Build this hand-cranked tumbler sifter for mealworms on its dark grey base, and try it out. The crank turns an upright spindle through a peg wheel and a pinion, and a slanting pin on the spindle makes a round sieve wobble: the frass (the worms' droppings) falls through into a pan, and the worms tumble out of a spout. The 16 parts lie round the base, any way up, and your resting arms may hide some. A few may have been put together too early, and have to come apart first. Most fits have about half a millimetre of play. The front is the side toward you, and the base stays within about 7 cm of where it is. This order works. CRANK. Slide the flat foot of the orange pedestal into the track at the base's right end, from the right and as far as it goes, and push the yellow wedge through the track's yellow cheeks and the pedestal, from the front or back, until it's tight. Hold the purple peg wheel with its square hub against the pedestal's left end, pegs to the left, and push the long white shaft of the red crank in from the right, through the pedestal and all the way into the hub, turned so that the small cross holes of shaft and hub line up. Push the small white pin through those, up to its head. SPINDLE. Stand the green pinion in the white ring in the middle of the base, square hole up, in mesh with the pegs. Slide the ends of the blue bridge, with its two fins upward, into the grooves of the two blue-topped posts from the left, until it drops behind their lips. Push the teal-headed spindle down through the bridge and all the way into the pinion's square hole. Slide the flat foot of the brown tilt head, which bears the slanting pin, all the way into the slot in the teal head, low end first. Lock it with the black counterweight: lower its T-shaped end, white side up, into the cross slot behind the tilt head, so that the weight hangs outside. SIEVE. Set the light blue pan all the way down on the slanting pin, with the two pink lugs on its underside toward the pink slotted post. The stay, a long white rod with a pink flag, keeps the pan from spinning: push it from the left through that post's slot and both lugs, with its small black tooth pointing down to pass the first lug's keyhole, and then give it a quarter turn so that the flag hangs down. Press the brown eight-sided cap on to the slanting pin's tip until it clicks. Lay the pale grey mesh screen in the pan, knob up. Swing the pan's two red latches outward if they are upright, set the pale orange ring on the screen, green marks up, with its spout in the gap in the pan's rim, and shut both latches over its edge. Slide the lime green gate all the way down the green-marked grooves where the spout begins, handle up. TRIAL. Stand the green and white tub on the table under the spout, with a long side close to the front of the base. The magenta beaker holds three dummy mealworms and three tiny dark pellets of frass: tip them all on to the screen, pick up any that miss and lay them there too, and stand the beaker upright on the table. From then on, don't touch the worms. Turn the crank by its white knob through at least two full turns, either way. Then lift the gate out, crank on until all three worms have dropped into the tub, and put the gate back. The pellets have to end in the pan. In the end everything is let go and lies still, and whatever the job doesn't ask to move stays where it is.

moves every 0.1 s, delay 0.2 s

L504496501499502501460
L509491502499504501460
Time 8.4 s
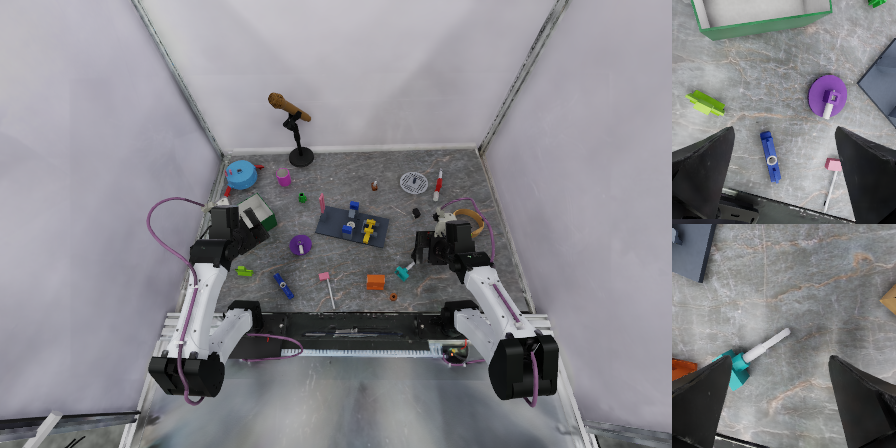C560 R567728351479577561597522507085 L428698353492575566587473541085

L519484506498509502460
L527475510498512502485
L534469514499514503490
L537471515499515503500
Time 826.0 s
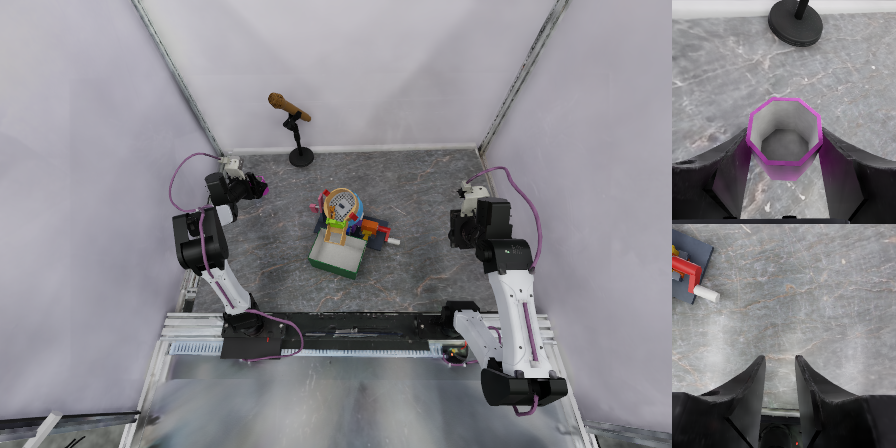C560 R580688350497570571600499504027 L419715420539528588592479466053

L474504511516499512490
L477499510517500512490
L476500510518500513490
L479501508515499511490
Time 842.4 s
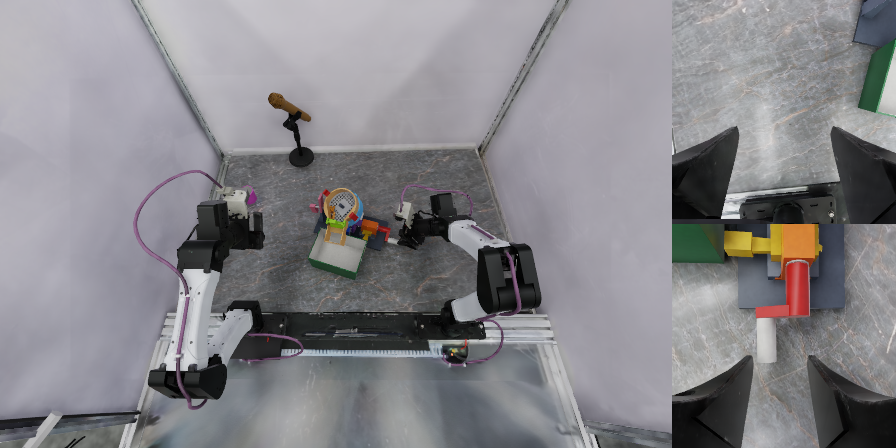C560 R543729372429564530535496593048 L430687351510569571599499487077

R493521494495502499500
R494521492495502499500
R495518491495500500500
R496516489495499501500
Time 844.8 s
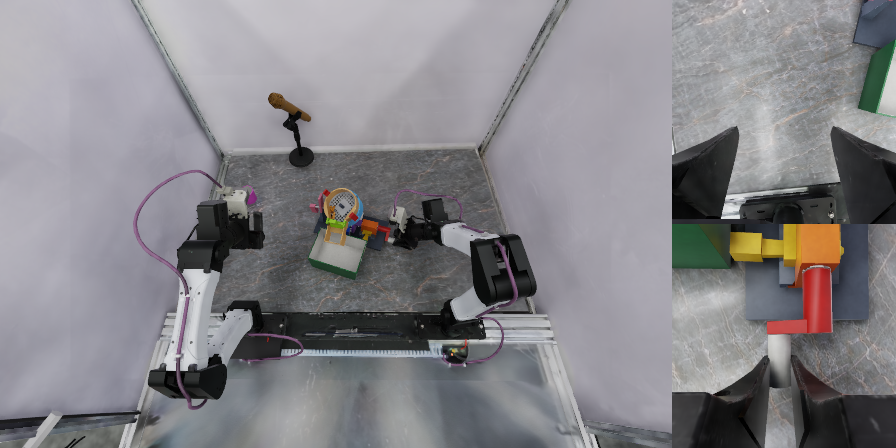C560 R539735370428564527535500594018 L430686351510569572599499487077

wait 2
R502502502
R504504503501501498490
R505506505
R507508506501501497490
R508510507502501497490
R509511508502501496490
R509510508503501496490
R509508510503501497490
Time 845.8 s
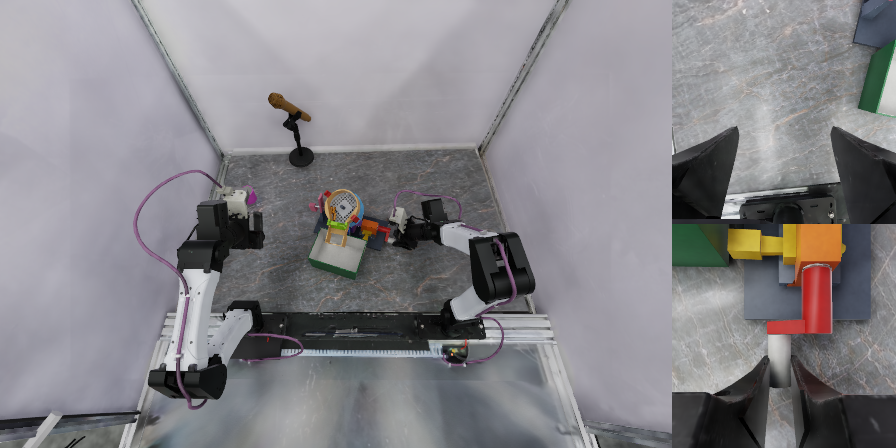C560 R539736371428564526534500594018 L430686351510569572599499487077

R508506512503501498490
R508504514503501498490
R507501515504501498490
R507500517504501498490
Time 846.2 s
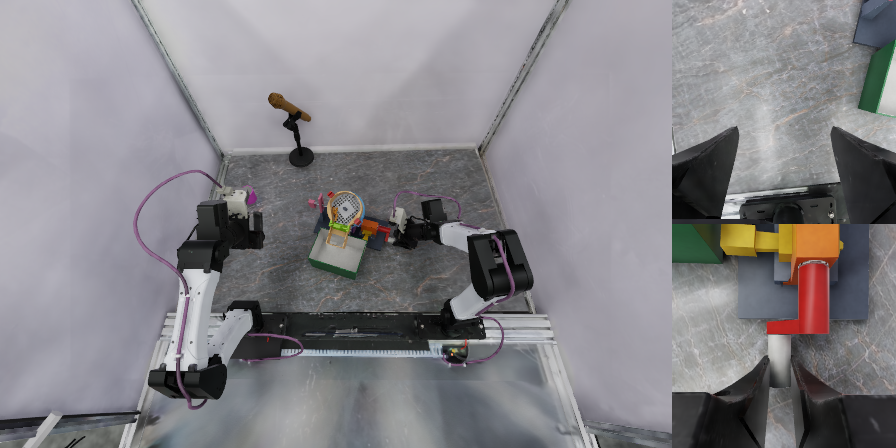C560 R540738372428564526534499594018 L430686351510569572599499487077

R506498519505501499490
R506497521506501499490
R506496522507501499490
R506495524507501499490
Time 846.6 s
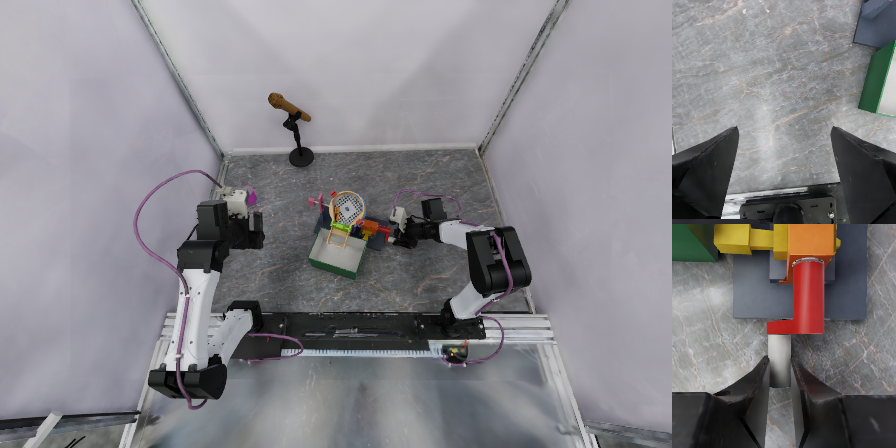C560 R540739373428564526533500594018 L430686351510569572599499487077

R507495525507501499490
R508494527507501500490
R508494528507501499490
R508493527508501499490
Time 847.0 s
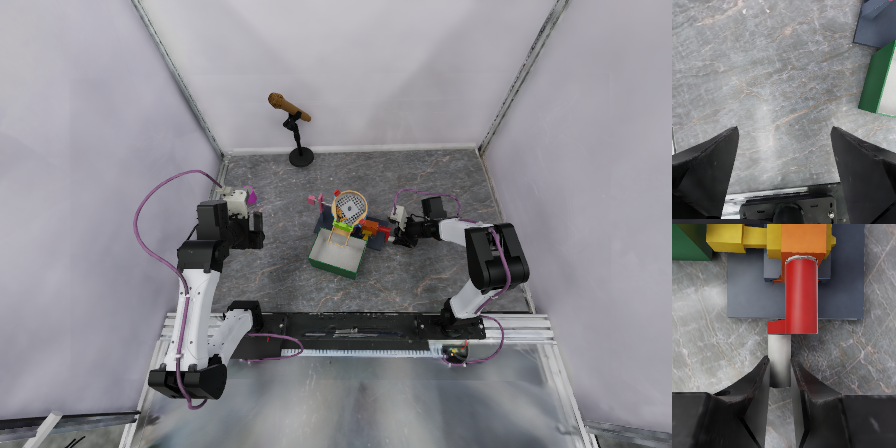C560 R540739374428564525533501594018 L430686351510569572599499487077

R508492528509501499490
R508490529510501499490
R508489531510501499490
R509487533511501499490
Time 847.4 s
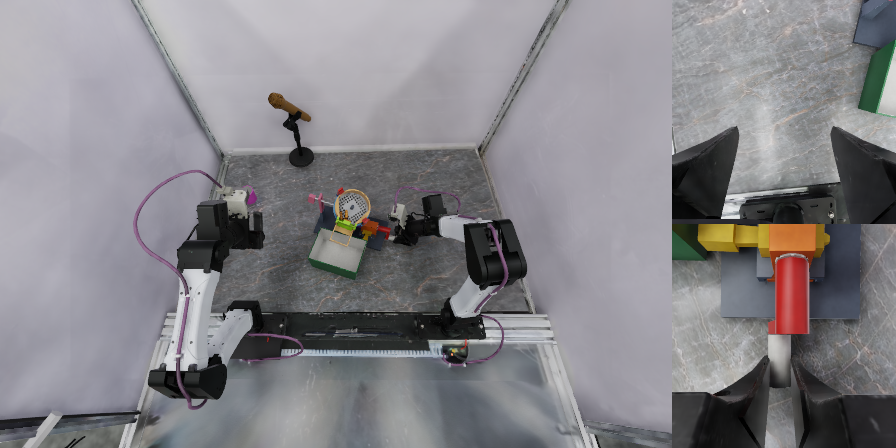C560 R541740375427564523533503594018 L430686351510569572599499487077

R509486534511501499490
R509484534512501500490
R509482535512501500490
R509480536513501500490
